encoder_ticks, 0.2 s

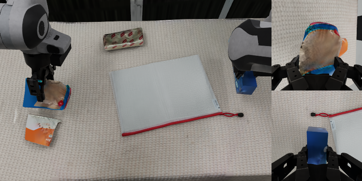R joints 58 -1 -69 -145 -2 144 128, 449 -332 129, 0 0 -100, 2 100 0, 34. L joints -8 13 8 -131 2 119 52, 418 266 92, -42 6 -90, -90 13 43, 68. Camera 82 -1 824, 41 0 -91, -1 -100 0
2711,2032,1268,397,2021,3691,3502,34,1959,2201,2141,560,2073,3403,2643,68

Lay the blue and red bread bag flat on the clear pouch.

2711,2032,1268,397,2021,3691,3502,0,1928,2191,2120,578,2052,3376,2605,68
